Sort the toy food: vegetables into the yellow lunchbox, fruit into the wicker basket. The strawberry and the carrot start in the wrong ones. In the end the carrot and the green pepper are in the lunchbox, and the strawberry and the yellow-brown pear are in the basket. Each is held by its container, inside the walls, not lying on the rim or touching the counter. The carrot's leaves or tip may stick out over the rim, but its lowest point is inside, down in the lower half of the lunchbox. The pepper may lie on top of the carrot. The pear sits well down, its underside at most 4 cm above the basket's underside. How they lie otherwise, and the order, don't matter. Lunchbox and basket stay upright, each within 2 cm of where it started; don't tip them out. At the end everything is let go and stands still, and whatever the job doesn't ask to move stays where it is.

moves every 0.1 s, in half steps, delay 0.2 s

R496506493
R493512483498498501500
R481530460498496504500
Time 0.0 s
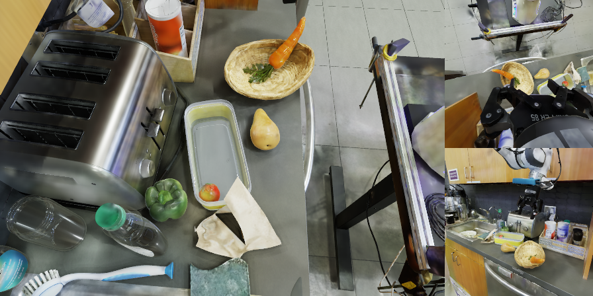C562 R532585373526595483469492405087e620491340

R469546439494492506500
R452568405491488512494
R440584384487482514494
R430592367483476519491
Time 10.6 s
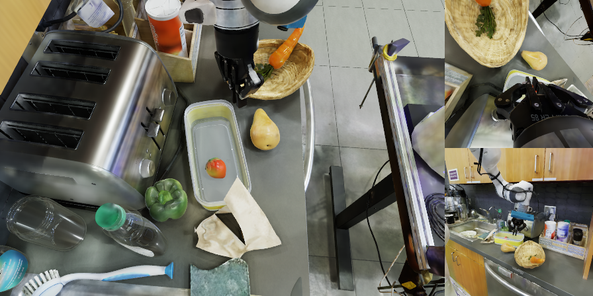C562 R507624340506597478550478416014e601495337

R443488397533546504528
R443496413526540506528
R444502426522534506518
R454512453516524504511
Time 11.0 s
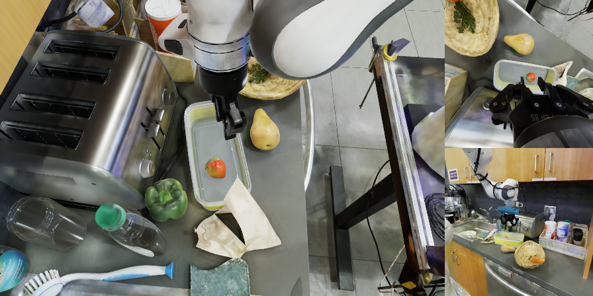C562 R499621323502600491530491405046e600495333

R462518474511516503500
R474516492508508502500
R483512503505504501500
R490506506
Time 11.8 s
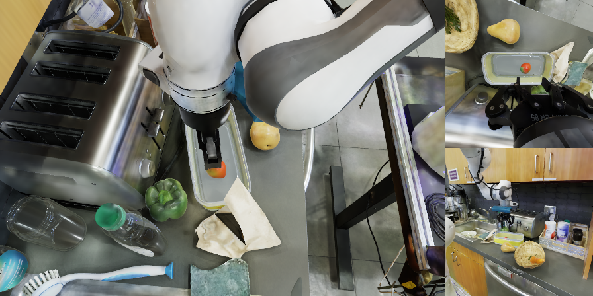C562 R493623314500600498516498401062e594497330

hold
hold
hold
hold
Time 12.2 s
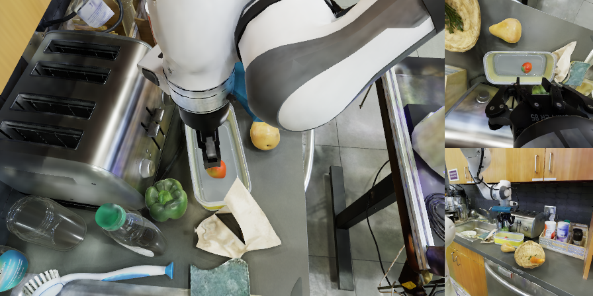C562 R492623314499600500517500401062e594497330

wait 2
R503510501
R505520501501498497500
R513548502502498492500
R517572502502498487500
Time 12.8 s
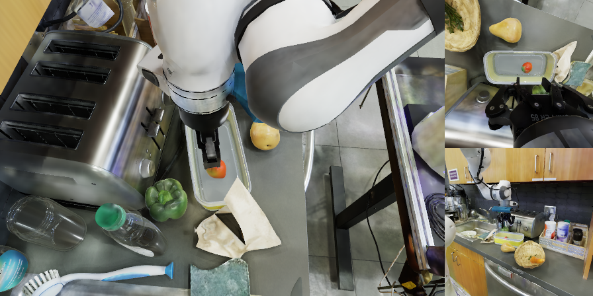C562 R492623314499600500517500401062e594498330

R515592503503498489500
R510604501501498495500
R504592500
R503578501
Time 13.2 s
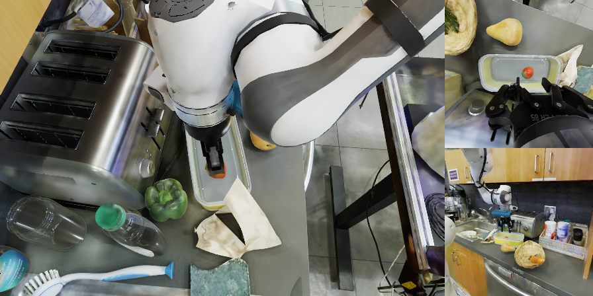C562 R494635315504600501518501402062e588501329

R504560500
R503546501
R503534501
R503528501
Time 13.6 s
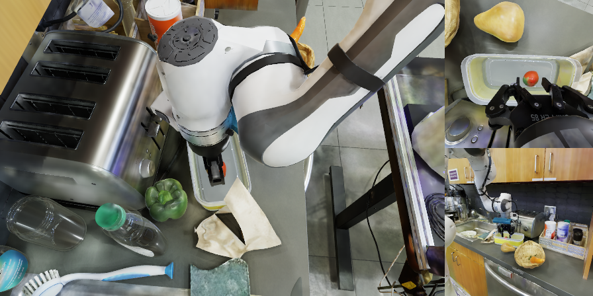C562 R494646315505600501519501402062e581505329

R503518501
R503508501
hold
hold
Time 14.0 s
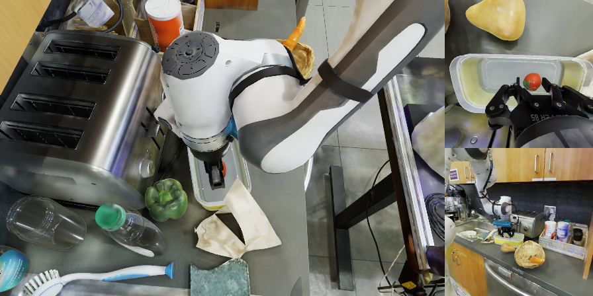C562 R495650315505600501519501402062e579507328

hold
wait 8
R503498501500500500460
R503498501500500500460
R503498501500500500460
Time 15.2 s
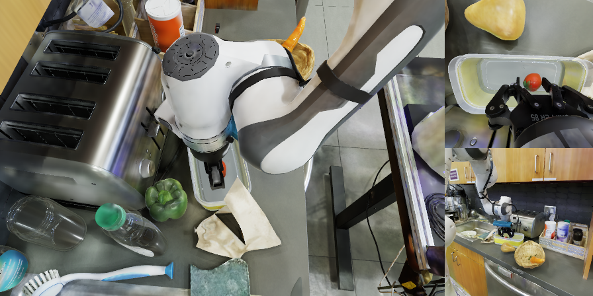C562 R495650315505600501518501402058e579507328

R503498501500500500460
R503498501500500500460
R503500501499500498460
R503500501499500498461
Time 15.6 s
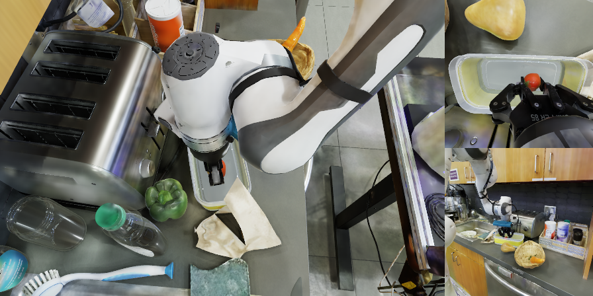C562 R494650315504600501518501402040e579507328

R503500501499500498461
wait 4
R504488502
R506478506
R511448515500496500490
R516422523500492500490
R529398541497476499490
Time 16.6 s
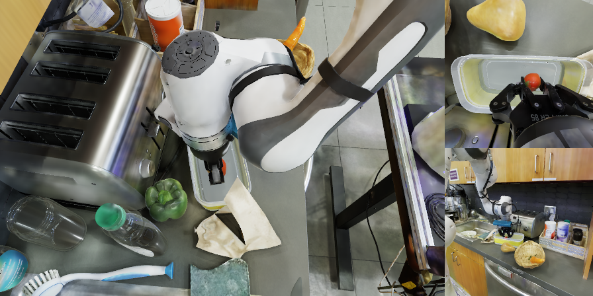C562 R495648315505600502518501402040e580506329

R540384558494462501490
R556394585492444502490
R570408601489432504490
R582436621487416505490
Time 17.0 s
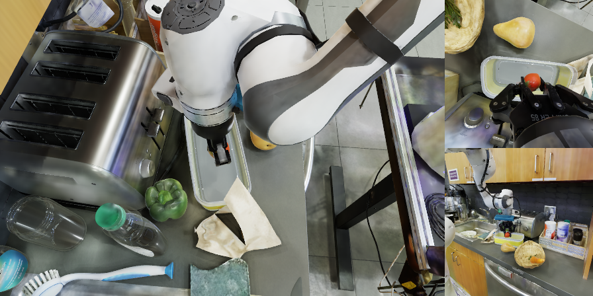C562 R498633324504600502532500405040e591499332

R588458636488406507490
R586482644488404507490
R580500643487404510490
R565516629488416511490
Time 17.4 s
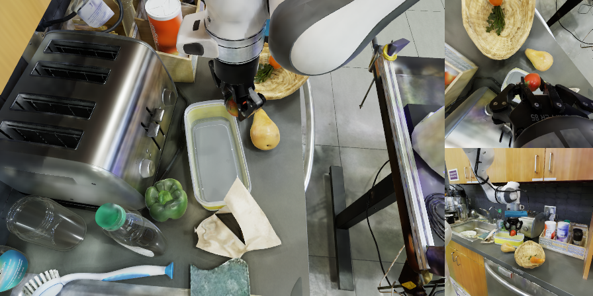C562 R509626345503600499569497428040e604494336

R551526616489428513490
R534538591493444511490
R522546573495458512490
R507564549496472509490
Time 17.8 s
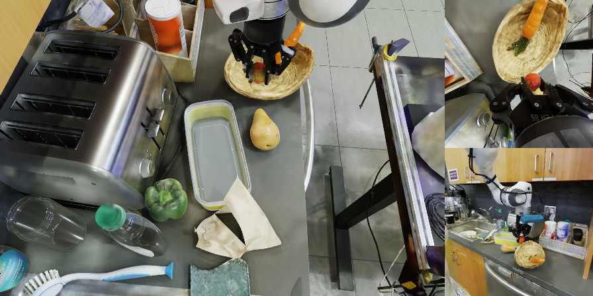C562 R520628363502600495589496455040e609492339

R496584533498484508490
R488590519500492504490
R484590512
R483574510
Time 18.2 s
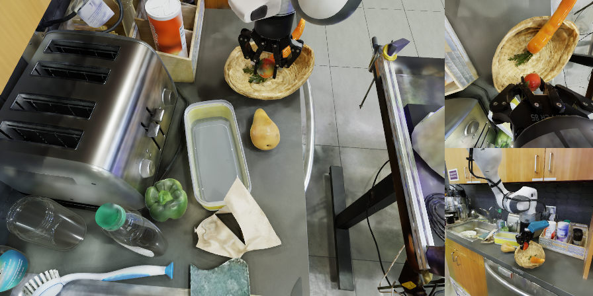C562 R524637370500600493595498468040e606494342

R479560508
R477538504
R474522503
R474512503499498505521
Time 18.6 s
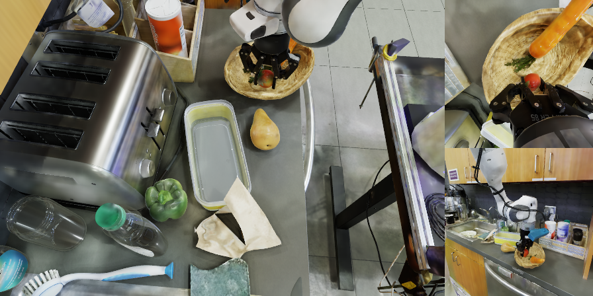C562 R525646371501600493595497468040e599496343

R472508504499498505521
R473508506499498505521
R473508506500498504513
R478508506
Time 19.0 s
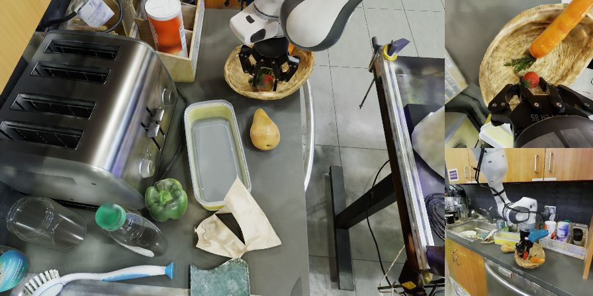C562 R525646371500600493595498468057e598497343

R487508505
R493506504
R499504503
hold
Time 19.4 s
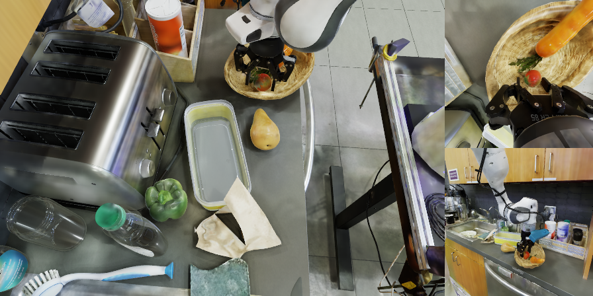C562 R522647371499600493595499469061e596497344

hold
R502496499
R502496499
R502496499
R502496499
R502496499
R502496499
R502496499
R502496499
R502496499
R502496499
R502496499
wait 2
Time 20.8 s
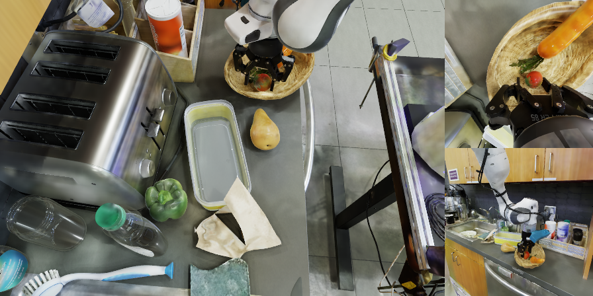C562 R522647372499600493595499469061e595498344

R503500498
R505500497
R505502497
R505492497
R504482500
R505462504505504497500
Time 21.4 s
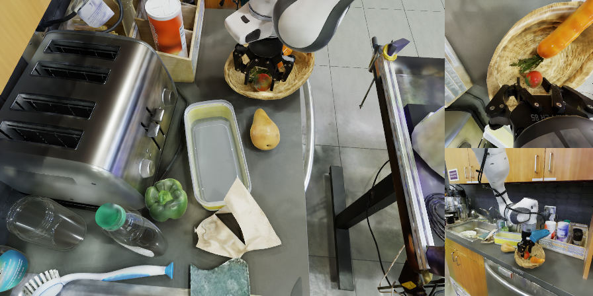C562 R522647371499600493595499469061e596497344

R509444508511510496500
R523436528525520490500
R537432543535530489500
R549428553547540489495
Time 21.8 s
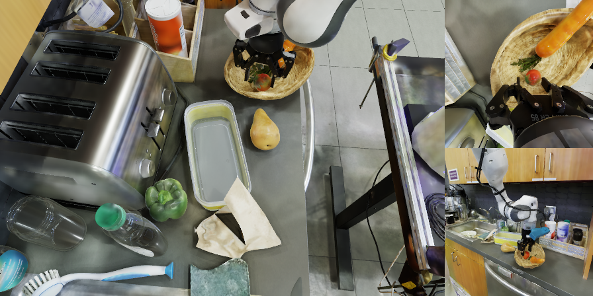C562 R522642373500600498594499466061e600495343

R542444540539534491495
R546436543547540494500
R545430541550542494500
R545422546556544497500
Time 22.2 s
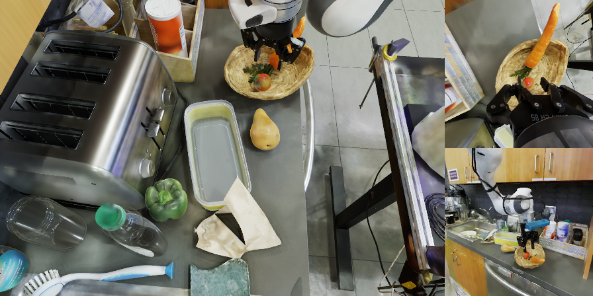C562 R527634379506599516588502453055e609493341

R538424538548536500500
R532430532540528502500
R524452525527520503500
R518470519520514502500
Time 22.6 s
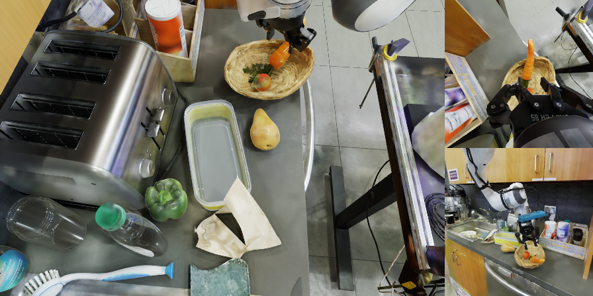C562 R534624386513592537578513439055e616491339

R510486513513508502500
R505494509510504501500
R501496506507502500500
R500496507507502500500
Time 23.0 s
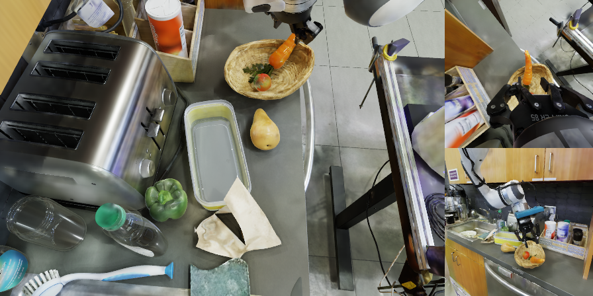C562 R537619388515589543574519435055e620491338

R497496506507502500500
R497496506507502500500
R498496504
R498498504
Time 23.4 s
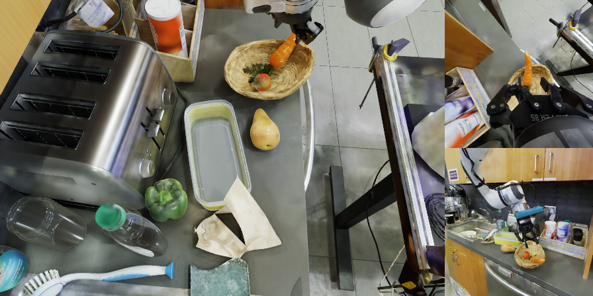C562 R537619388515588544573520435055e620491338

hold
hold
hold
hold
